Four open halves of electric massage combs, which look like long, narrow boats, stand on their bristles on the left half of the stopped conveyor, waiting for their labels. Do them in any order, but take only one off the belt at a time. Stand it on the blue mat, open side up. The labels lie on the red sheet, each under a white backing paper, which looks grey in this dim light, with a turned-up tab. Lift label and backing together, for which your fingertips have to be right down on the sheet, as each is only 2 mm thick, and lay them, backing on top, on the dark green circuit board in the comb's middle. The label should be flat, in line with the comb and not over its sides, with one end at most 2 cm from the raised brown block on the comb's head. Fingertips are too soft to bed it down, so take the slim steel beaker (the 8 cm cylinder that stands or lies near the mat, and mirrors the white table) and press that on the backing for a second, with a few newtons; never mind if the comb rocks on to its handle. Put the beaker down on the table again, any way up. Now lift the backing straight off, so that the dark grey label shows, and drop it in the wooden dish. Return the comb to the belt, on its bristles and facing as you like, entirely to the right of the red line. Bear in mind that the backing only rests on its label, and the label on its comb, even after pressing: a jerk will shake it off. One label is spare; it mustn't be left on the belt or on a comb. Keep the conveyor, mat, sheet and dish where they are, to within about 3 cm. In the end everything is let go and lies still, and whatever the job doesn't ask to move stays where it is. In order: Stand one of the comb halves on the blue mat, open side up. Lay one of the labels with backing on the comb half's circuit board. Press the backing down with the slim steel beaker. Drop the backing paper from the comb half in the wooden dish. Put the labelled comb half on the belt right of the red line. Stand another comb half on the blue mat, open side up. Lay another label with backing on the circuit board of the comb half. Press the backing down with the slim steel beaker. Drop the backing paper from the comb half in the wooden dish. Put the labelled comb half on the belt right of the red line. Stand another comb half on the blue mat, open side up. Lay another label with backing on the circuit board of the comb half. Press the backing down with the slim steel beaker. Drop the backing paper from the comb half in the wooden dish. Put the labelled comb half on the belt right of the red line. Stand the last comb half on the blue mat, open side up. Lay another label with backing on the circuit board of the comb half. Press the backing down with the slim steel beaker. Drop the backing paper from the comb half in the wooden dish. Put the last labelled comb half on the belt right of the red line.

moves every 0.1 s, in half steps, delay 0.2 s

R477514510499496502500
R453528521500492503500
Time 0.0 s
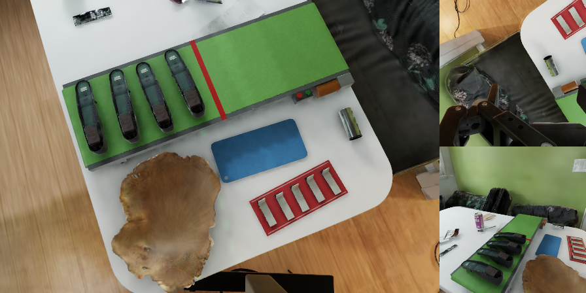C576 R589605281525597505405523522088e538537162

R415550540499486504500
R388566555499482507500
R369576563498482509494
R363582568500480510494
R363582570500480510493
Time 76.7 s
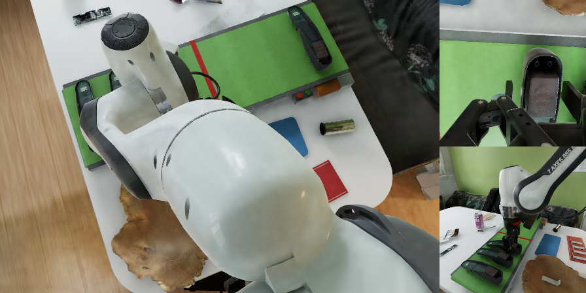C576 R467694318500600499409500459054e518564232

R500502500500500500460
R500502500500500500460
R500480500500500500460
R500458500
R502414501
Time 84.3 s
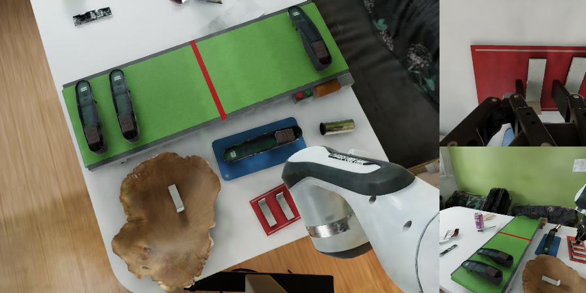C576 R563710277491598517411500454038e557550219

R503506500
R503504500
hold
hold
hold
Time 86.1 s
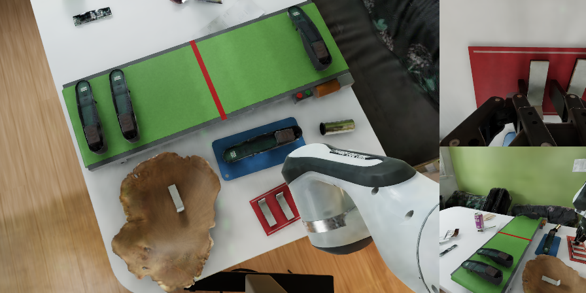C576 R562713277491598517411500454033e560553222

R500500500500500500500
hold
hold
R500500500500500500467
R500502500500500500467
R500502500500500500469
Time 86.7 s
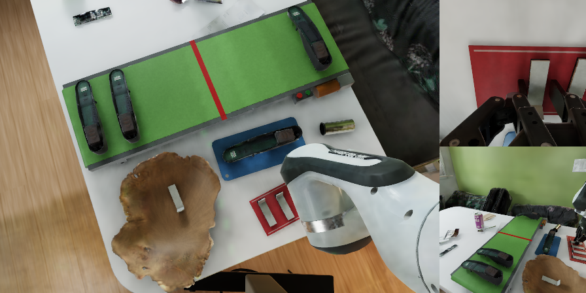C576 R562713277491598518411501454032e560553222

R502504497500500500479
R502504497500500500481
R502504497500500500481
R501504498500500500481
R500504497
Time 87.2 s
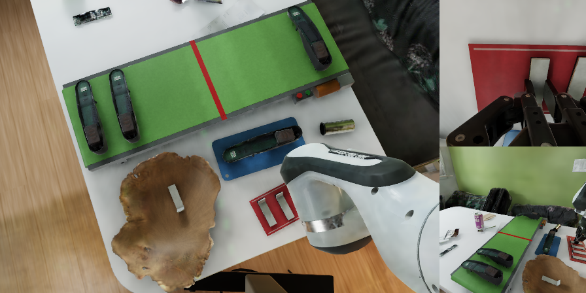C576 R562713278491598518411501454018e560553222

R500504497
R500504497
R500504497
R500504497
R500504497
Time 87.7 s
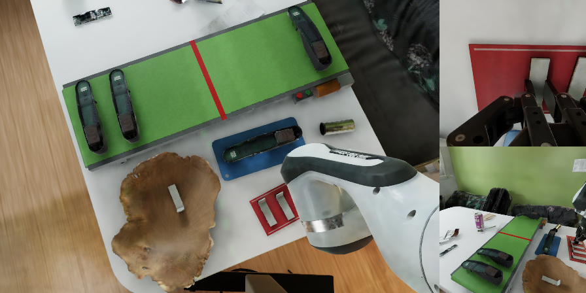C576 R562713278492598518411501454018e560553222

R500506497
R500506497
R500500500
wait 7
R500486500
R500470500
R498440499498490499490
R494408501497480500490
R484382500496458499490
R474368495492442497490
R450388499492432494490
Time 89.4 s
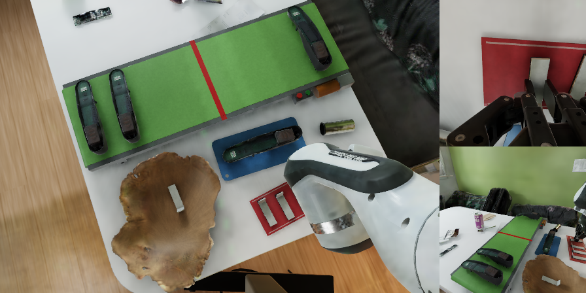C576 R564709280491598516415501447018e555550219

R429414506491430493490
R408448517492428491490
R398472529490426490490
R395486540490426490490
R395490550491424488490
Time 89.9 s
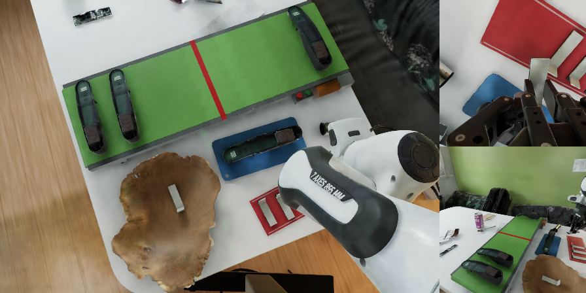C576 R555694284489599509448502415018e546542207

R397496556493424489490
R399500558493422489490
R403504559494420488490
R409506558497420488490
R430522550496436489490
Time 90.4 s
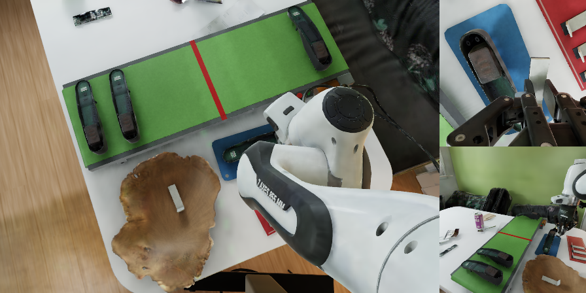C576 R535692294495600502496502400018e543544211

R449536542496450492490
R478546528497470495490
R496550518495484496490
R503534512498492496490
R504518511
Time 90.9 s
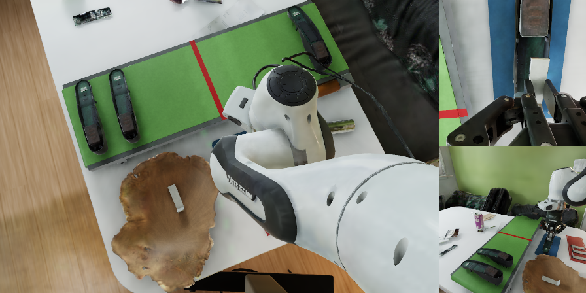C576 R524697301499600500530501405018e541549220

R500504510
R498494509
R498492506
R498492506
R498494503
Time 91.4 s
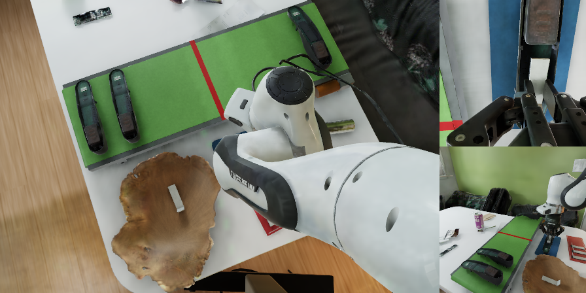C576 R525701302499600499532500405018e542552224

R500494500
R501496498
R501496498
R501496498
R500496497
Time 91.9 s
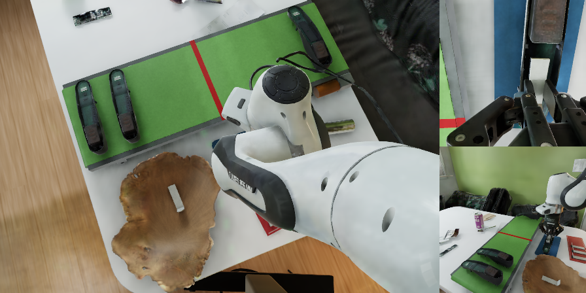C576 R524701303500600500533500406018e542552224

R500496497
R500496497
R502496497
R502496497
R501498496
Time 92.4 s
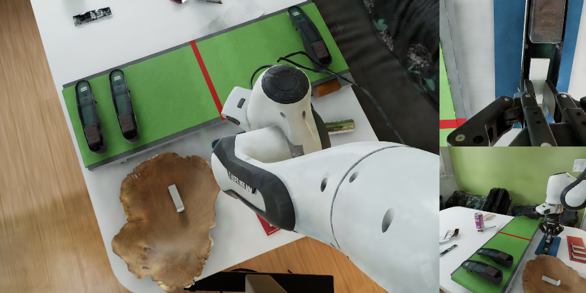C576 R524701303500600500532500405018e542552224

R501500496
R502500494
R502500494
R502500494
R501500496
R501500496
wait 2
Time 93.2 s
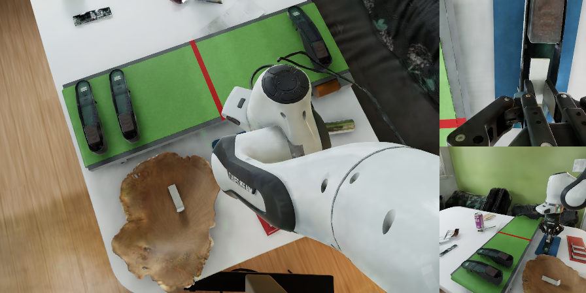C576 R524701303500600500532500405018e542552224

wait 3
R502506501
R503512502499502502490
R506518502
R506524505
R503522505
R501522506
R498518509
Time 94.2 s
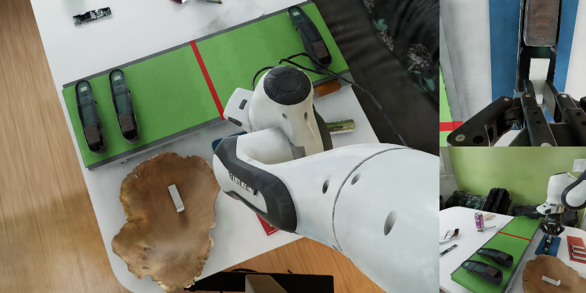C576 R525701302501600499532499405018e542552224

R498516509
R497516510
R497516510
R497514510
R497512513
R497506513
